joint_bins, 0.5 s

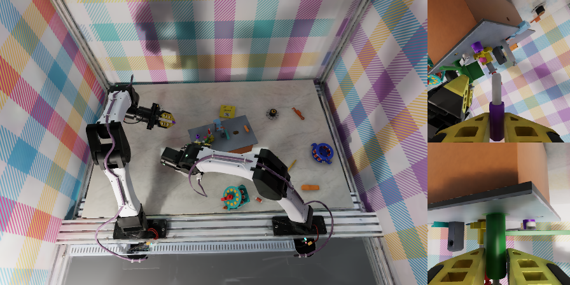R joints 69 124 104 -61 55 -101, 291 58 140, 79 -23 -57, 27 96 -1, 16. L joints 4 121 103 -91 66 -39, 373 180 192, -7 -92 -39, 84 -26 47, 10. Camera -162 21 959, 49 -1 -87, -2 -100 -1

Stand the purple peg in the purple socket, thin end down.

128 127 127 130 129 128 68 128 128 128 128 128 128 0
